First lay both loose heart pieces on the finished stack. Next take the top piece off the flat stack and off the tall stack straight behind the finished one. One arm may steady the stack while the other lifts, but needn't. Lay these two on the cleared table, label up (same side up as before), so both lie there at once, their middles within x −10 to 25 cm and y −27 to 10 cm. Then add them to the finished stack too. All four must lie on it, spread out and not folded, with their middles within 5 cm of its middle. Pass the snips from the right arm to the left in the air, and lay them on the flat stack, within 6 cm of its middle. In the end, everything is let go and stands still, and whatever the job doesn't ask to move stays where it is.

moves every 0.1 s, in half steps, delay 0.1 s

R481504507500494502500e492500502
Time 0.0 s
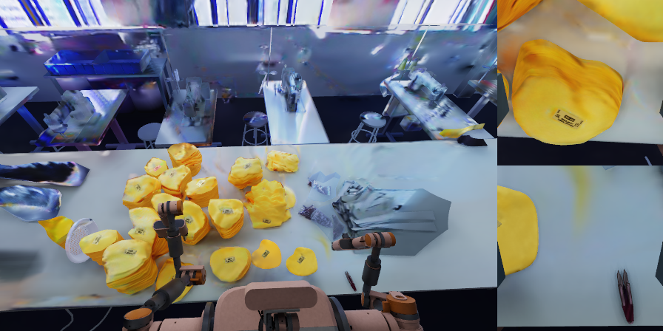C548 R619788362499596530600500504078e633787303 L407787373499600498600501508078e428773323

R427514523501480504500e471504509
R355522540502462510500e443504520
R288524544503446514500e420502525
R248522529506438515500e408498528
R220518507508436515500e402494527
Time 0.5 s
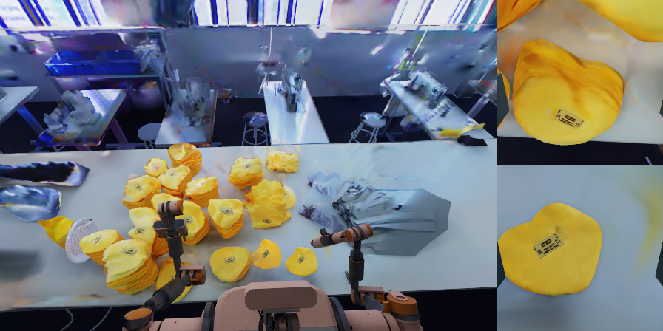C548 R586791371483594531594507532078e622787307 L407787373499600498600501508078e428773323

R228512478507438513500e405490525
R258506459507444511500e416488520
R310504453506456509500e433488514
R384504462503474505500e458492506
R452504480500488500500e482496502
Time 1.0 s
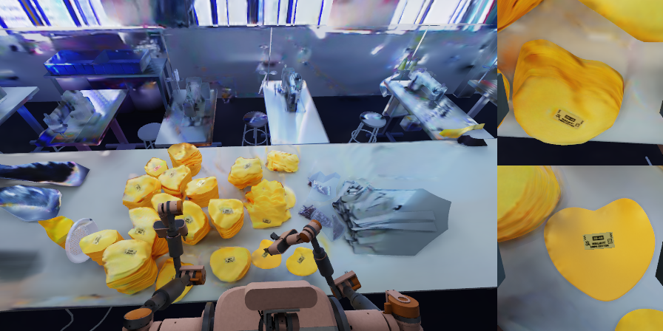C548 R527792366459588524569512572078e602785312 L407787373499600498600501508078e428773323

R490504494
R499504496
R499506496
R499506496
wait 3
R491510498e502502500
R474538496501494496500e506502501
R456578488500486490500e511502504
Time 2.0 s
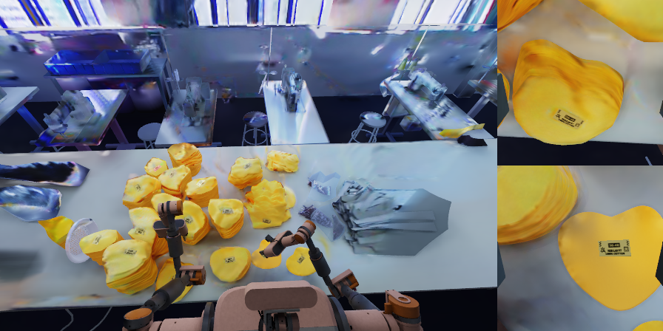C548 R522794364459588523566511574078e600785313 L407787373499600498600501508078e428773323

R448612479501482485500e517502504
R453636474500482484500e520502506
R468650471500482482500e522500507
R485648473500484482500e522500507
R501624477501488485500e518500506
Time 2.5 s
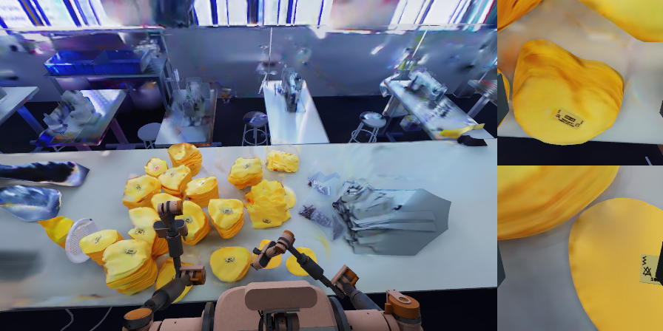C548 R511825359468593518555503584078e604785314 L407787373499600498600501508078e428773323

R507578486502494489500e513500503
R505534495e504500501
R501508498
hold
hold
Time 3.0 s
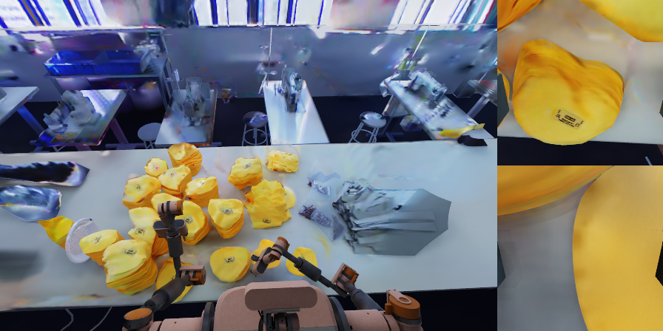C548 R511838357472594517551499586078e606785315 L407787373499600498600501508078e428773323

hold
R501502498500500500460 L500500500500500500464
R502502500500500500460 L500500500500500500464
R501502498498500500460 L500500500500500500483
R501502496498500500460
R501504498500500500471
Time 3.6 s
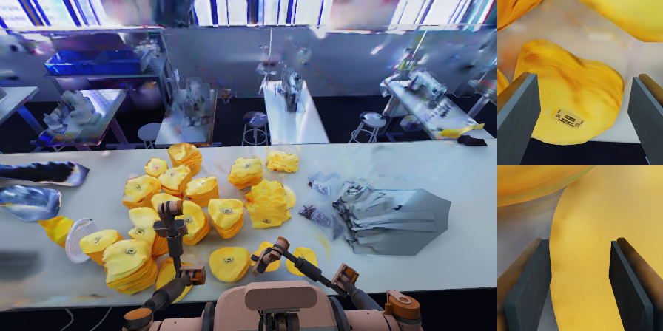C548 R511837357471594517551500586019e606785315 L407787373499600498600501508045e428773323

R502504501500500498491
R502502501500500498492
R502502501500500500492
hold
hold
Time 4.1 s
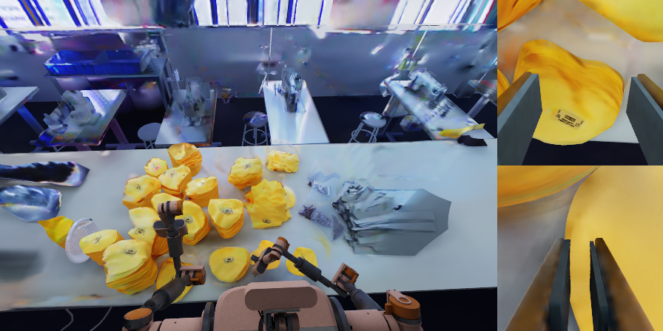C548 R510838357471594517551500586009e606785315 L407787373499600498600501508043e428773323

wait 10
R500494502499504502492e500500502
R495474505494516508492e504496507
R490450509488530517492e508492515
R483426514483540525492e512490518
R483410514480544527492e513488522
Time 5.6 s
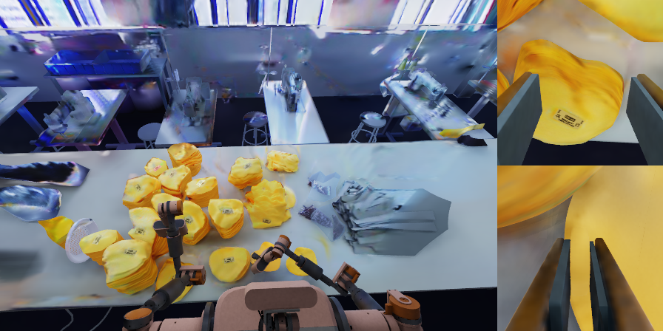C548 R510832357467593515564511576008e608784316 L407787373499600498600501508043e428773323

R485402514478544530492e516486523
R487400513478542528492e516486523
R492408510479536524492e513486522
R495426505484526520492e512490518
R497454505491516512492e509494510
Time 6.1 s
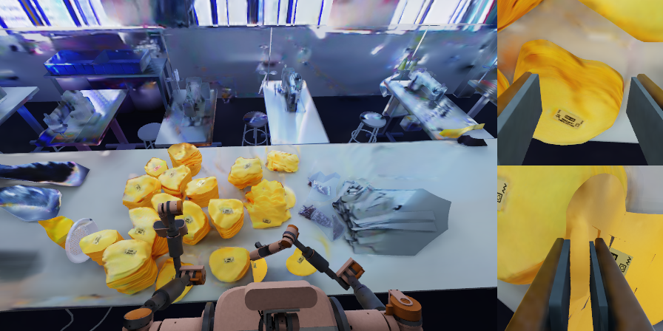C548 R506808359450586512581541542008e611781321 L407787373499600498600501508043e428773323

R499480504497506505492e503496505
R500494502
hold
hold
hold
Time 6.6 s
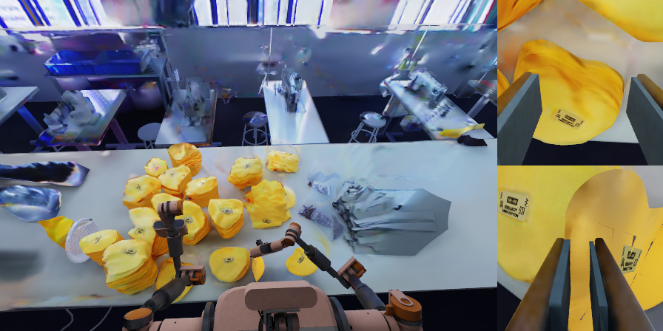C548 R506805359447584512581545537008e612780322 L407787373499600498600501508043e428773323

hold
hold
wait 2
R484502502499500502492e490498502
R440508506496504509492e471494507
R389518508493506516492e445488511
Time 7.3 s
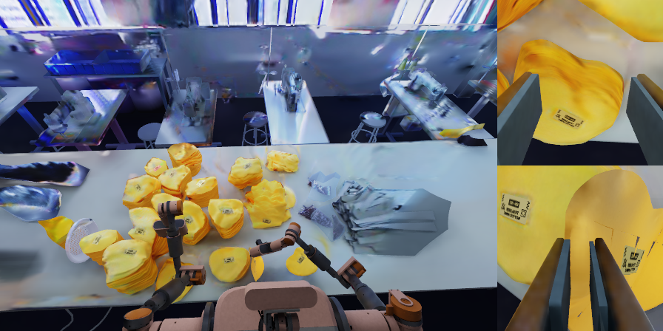C548 R503805360446583512581547535008e610780323 L407787373499600498600501508043e428773323

R351528504492508518492e423482514
R339532505492510518492e413476513
R343534504494512518492e410472509
R368532505497512515492e421474504
R399526506498510511492e437476503
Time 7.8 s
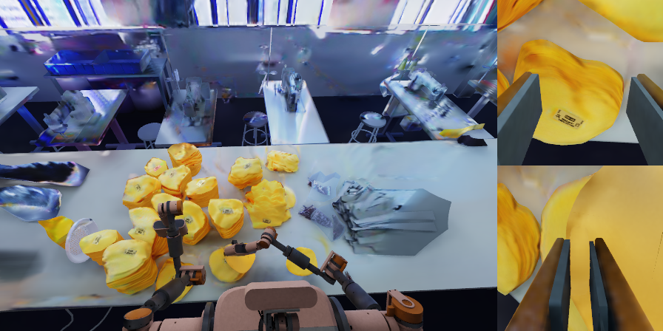C548 R466811363434574513574563524008e592775325 L407787373499600498600501508043e428773323

R437516505499506506492e459484501
R476508502e484494500
R496504499
R500502500
hold
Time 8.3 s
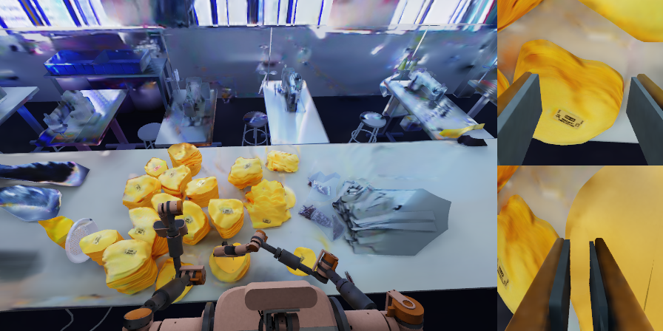C548 R455814363431571515572566522008e584772326 L407787373499600498600501508043e428773323

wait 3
R500498500500500500534
R500498500500500500534
R500496500500500500520
R500494500e492508485
R500484500e492508485
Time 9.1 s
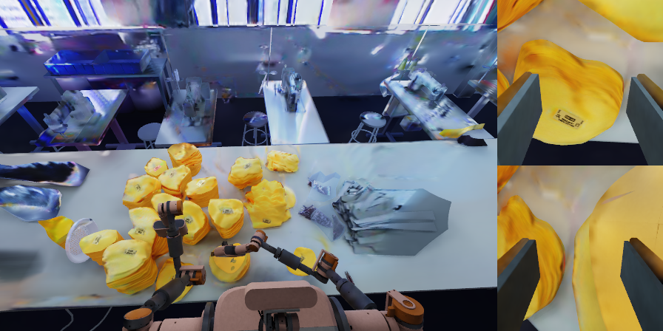C548 R455814363431571515572566521042e584772326 L407787373499600498600501508043e428773323

R498474499
R498480500
R500480502
R500474500
R500472500
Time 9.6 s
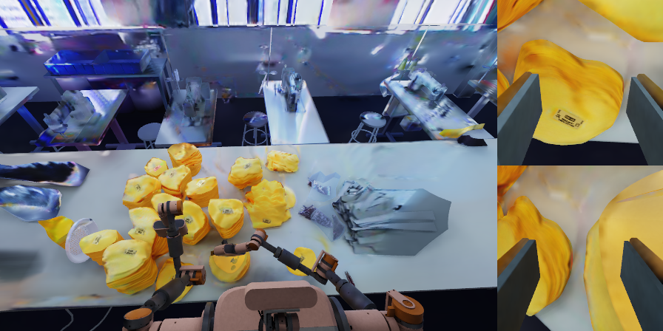C548 R455809363431571515572566521042e583772325 L407787373499600498600501508043e428773323

R500486502
R500494502
hold
hold
R509500504e507500503
R538504512499500494500e522498513
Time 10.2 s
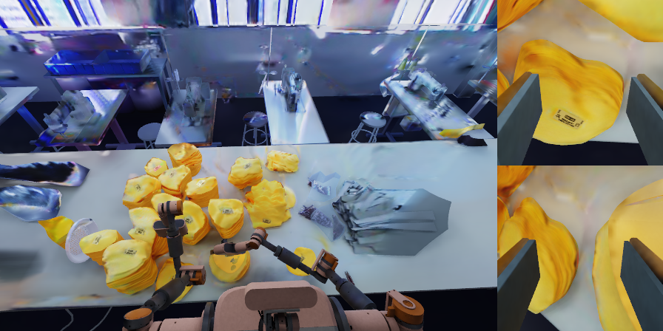C548 R455806363431571515572566521042e584771326 L407787373499600498600501508043e428773323

R575508521496498484500e541494527
R612506531495498479500e560490537
R644502536492500473500e579484545
R671496536491500469500e594478550
R690486531492498467500e604472547
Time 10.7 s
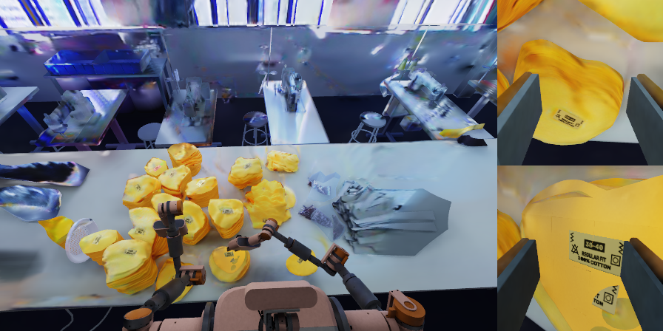C548 R482808369445583510583553519042e597769334 L407787373499600498600501508043e428773323

R705476523494498465500e609466544
R711468514493498463500e610460538
R709464504493498463500e605458528
R699458498494498465500e600458522
R677456493495500468500e588460514
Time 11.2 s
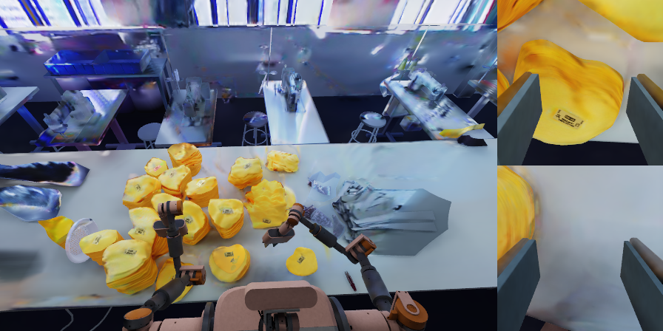C548 R534802371475597502595525518042e623760343 L407787373499600498600501508043e428773323

R650458489497500472500e574464509
R613468490499500478500e554474504
R568480494499500488500e533484500
R526492498e514494499
R506498501
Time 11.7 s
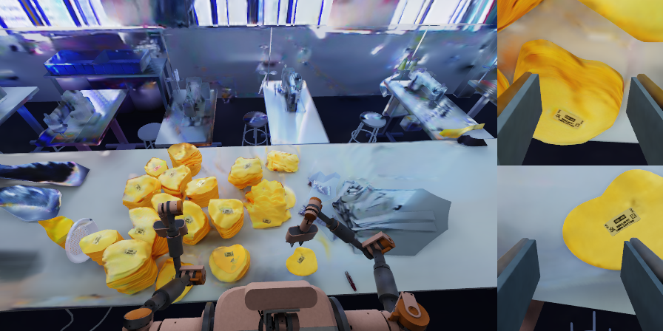C548 R563794369494600499598506518042e638754345 L407787373499600498600501508043e428773323

hold
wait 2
R495526495e497510495
R480596484499504496500e492538475
R470672462500504492500e485566454
R469706438502498491500e484578440
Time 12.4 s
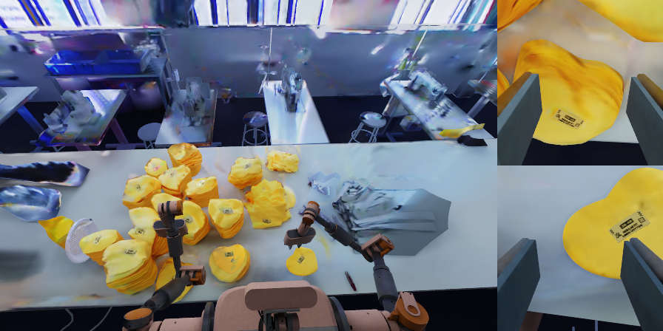C548 R561806367495600500599505516042e638758342 L407787373499600498600501508043e428773323

R474690426502494491500e486570440
R486628440503494493500e488548458
R495556468e495522479
R498512492
hold
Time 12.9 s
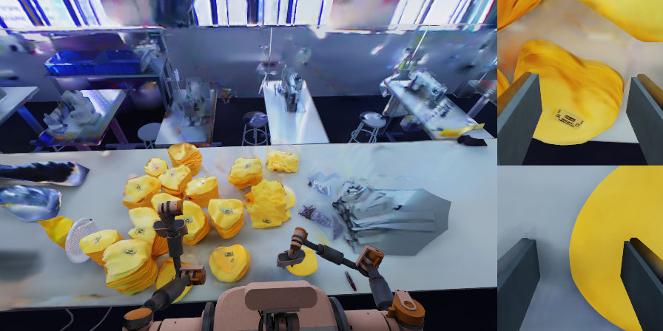C548 R556839356500600502598500519042e635770332 L407787373499600498600501508043e428773323

hold
hold
R500500500500502500460
R500500500500502500460
R500500500498500500478
R502502500498500500492
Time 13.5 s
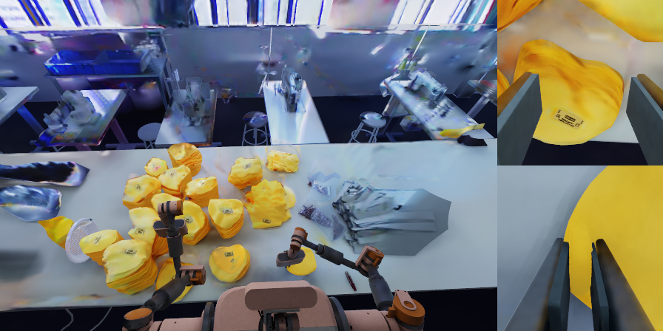C548 R555838356499600502598500518009e635770332 L407787373499600498600501508043e428773323

R502500501500500500492
R500500500500500500492
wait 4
R435466522501506514492e472490519
R294376559501516547492e409464559
R329392549501510541492e425468547
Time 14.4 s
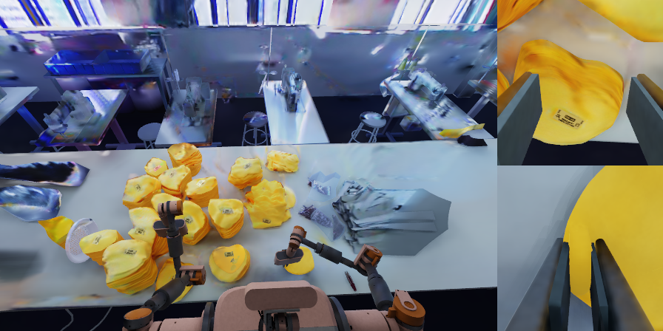C548 R546834359491600501599508514009e631769334 L407787373499600498600501508043e428773323

R305356538498510546492e409456548
R304348524492512545492e404452545
R383400511496504528492e442468526
R476476502
hold
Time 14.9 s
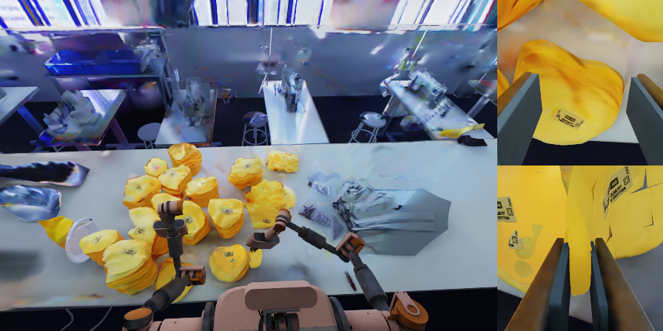C548 R506804366460591501591540506009e612760344 L407787373499600498600501508043e428773323

hold
hold
hold
hold
R484504500501500504492e493502497
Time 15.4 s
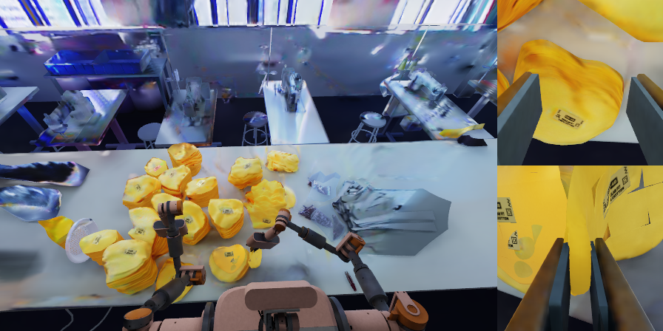C548 R506804366460591501591540506008e611760344 L407787373499600498600501508043e428773323

R444514497500502510492e471508492
R395526490498506519492e445514484
R358534482499510523492e424520475
R340538474500510527492e412520467
R340534468500508527492e413518461
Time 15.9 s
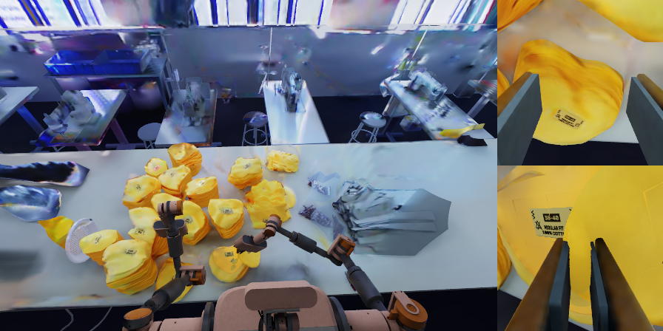C548 R482809364447585504585553501008e601763341 L407787373499600498600501508043e428773323

R358528466502508524492e419516462
R390516471503508520492e436510466
R431510479501504512492e460506477
R472504488e482502492
R493500497
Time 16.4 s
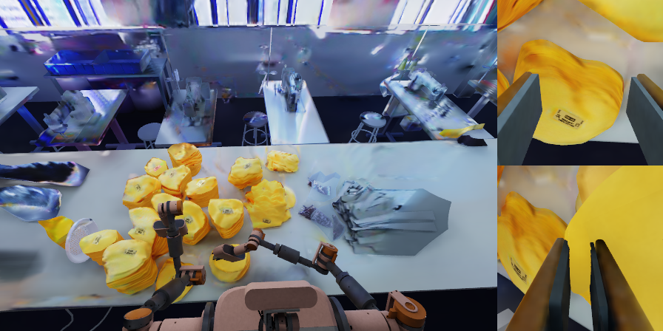C548 R455814358433574508574567496008e585766333 L407787373499600498600501508043e428773323

hold
hold
hold
hold
R500500500500500500534
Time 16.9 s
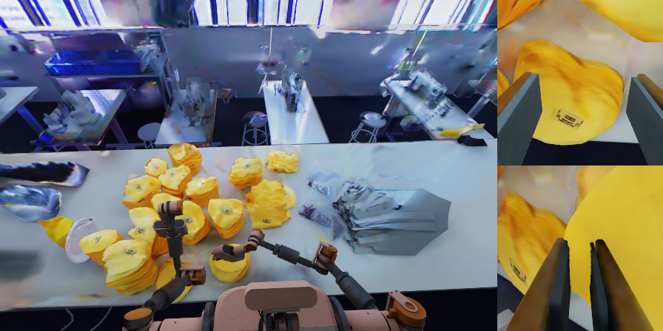C548 R454814358433574508574567496008e584766333 L407787373499600498600501508043e428773323

R500498500500500500534
R500496500500500500520e492520475
R500496500e488526466
R500484498
R500474498
